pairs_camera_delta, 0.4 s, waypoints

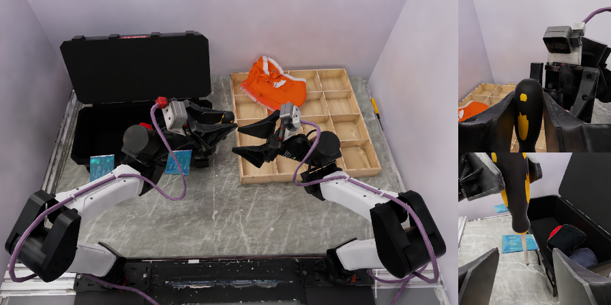R 29 -33 808, -95 -31 -9, 22 -82 53, 60. L -1 -75 744, 90 -41 -17, 30 84 -44, 29. Camera 949, 2 -52 -85

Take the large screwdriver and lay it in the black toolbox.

R: position x=+17 y=+10 z=-8 rotation rx=+1.4 ry=-1.3 rz=-0.6 grip=-1 | L: position x=-71 y=-3 z=+17 rotation rx=-19.2 ry=-6.6 rz=-13.6 grip=-29
